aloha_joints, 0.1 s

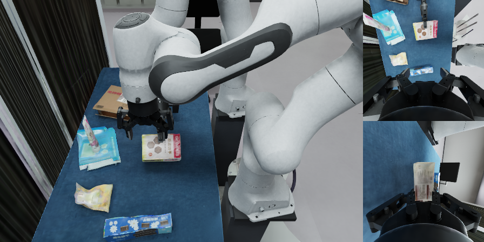R joints 11 17 5 -152 98 121 54, 319 29 64, -4 89 -46, -5 46 89, 39. L joints -1 -41 -1 -154 -1 113 46, 330 240 309, 0 0 -100, -100 4 0, 85. Camera 236 740 847, 0 -72 -69, -100 0 0
[-0.016, -0.711, -0.014, -2.681, -0.012, 1.970, 0.803, 1.00, 0.200, 0.299, 0.084, -2.660, 1.708, 2.105, 0.951, 0.46]

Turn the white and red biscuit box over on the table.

[-0.016, -0.711, -0.014, -2.681, -0.012, 1.970, 0.803, 1.00, 0.189, 0.343, 0.083, -2.653, 1.750, 2.071, 0.922, 0.00]
